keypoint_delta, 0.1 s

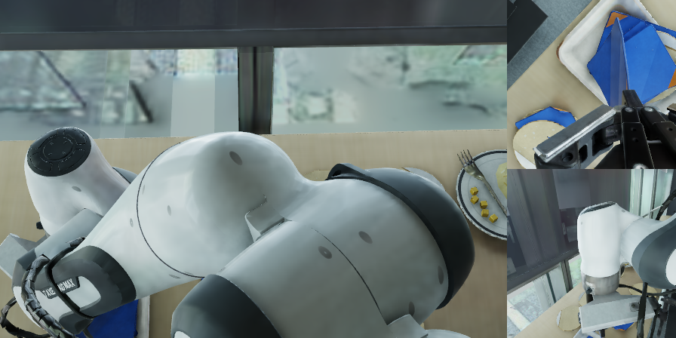R -216 1061 476, -4 100 -1, -76 -3 65, 2. Camera 1211, 0 85 53, 100 0 0

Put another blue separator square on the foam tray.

R474530524505501505513502499
